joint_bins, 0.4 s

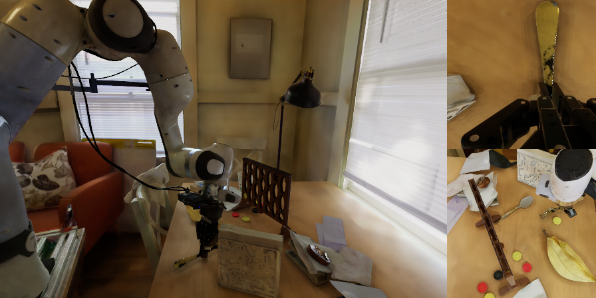R joints 14 36 -2 -124 -16 140 16, 446 62 18, -29 -25 -92, -21 96 -20, 9. Camera 264 -523 496, 38 90 -23, 92 -39 1

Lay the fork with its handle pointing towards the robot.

129 127 128 127 128 130 128 83
